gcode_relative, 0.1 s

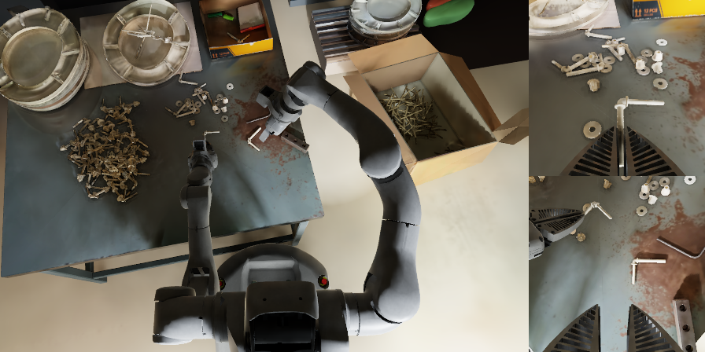R 585 17 217, 4 30 -95, 77 -62 -16, 32. L 623 255 67, 73 8 -68, 9 -100 -3, 6. Camera 4 30 1389, 34 0 -94, -2 -100 0

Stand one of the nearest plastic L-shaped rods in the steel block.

T1 G91 G1 X0.0 Y0.0 Z0.0 A0.1 B0.1 C0.0 S33.9
T2 G91 G1 X-8.1 Y-7.5 Z5.1 A1.3 B-1.0 C-1.8 S0.0
